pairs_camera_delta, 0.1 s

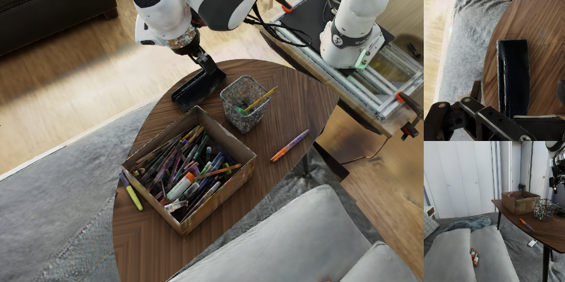R -35 -203 1159, 22 20 96, 68 67 -29, 88. Camera 1075, 1 -46 -89

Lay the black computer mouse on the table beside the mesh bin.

position x=+0 y=-3 z=+0 rotation rx=+0.5 ry=-0.3 rz=+0.4 grip=+1
